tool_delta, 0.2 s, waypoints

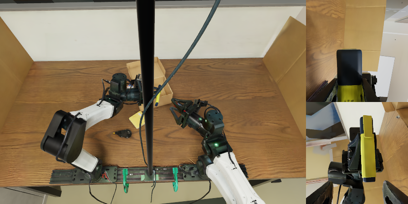R 90 645 414, -73 4 68, -6 99 -12, 52. L 23 668 499, 95 17 25, 16 -98 7, 24. Camera 907, 1 83 55, 100 -1 0

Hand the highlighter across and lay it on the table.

R500500500500500501499 L501510507496504495494
